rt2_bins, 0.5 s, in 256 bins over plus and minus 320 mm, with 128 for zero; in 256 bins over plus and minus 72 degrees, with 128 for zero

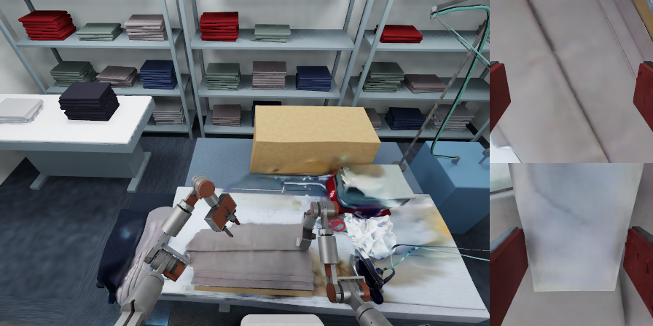R 567 -214 53, 0 2 -100, -97 22 1, 49. L 546 128 224, -22 -45 -86, -90 44 0, 62. Camera -53 67 1291, 69 1 -72, 0 -100 -1

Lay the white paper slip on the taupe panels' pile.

0 143 155 125 126 128 173 138 128 128 128 128 128 128 68
